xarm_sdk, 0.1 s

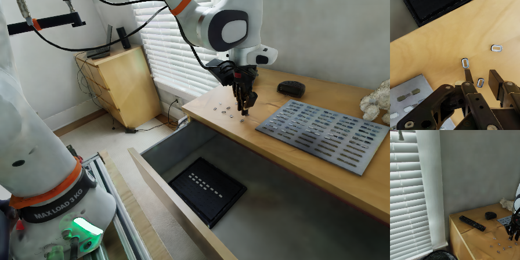R 548 -17 36, -1 1 -100, 38 93 1, 27. Camera 121 -403 407, 40 69 -60, 79 -60 -16
arm.set_servo_cartesian([548.5, -17.2, 36.5, 179.5, -0.8, 157.7])
arm.set_gripper_position(261)

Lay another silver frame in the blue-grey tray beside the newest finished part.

arm.set_servo_cartesian([533.3, 4.5, 43.7, 180.2, 0.0, 154.6])
arm.set_gripper_position(265)
